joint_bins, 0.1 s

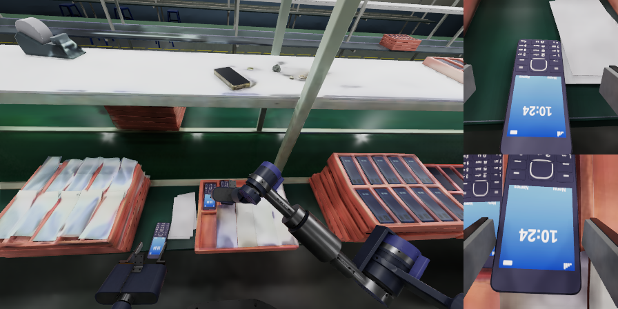R joints 139 -94 -122 -66 8 83 50, 560 -1 99, 47 13 -87, -1 -99 -15, 56. L joints 80 59 -9 -105 47 84 -105, 386 273 64, 87 -5 -50, -5 -100 1, 80. Camera 203 37 754, 67 -8 -74, -6 -100 5

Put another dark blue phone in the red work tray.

127 128 128 129 127 127 129 143 128 128 128 128 128 128 128 227
